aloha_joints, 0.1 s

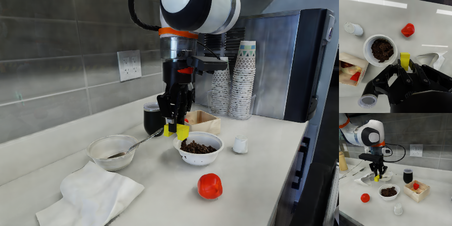R joints 9 -8 -1 -151 8 143 -6, 415 78 135, -2 9 -100, -12 99 9, 30. Camera 89 454 339, 64 -70 -32, -74 -67 -4
[0.159, -0.136, -0.009, -2.631, 0.145, 2.489, -0.112, 0.36]

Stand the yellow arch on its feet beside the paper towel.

[0.206, -0.105, 0.021, -2.658, 0.171, 2.549, -0.176, 0.00]
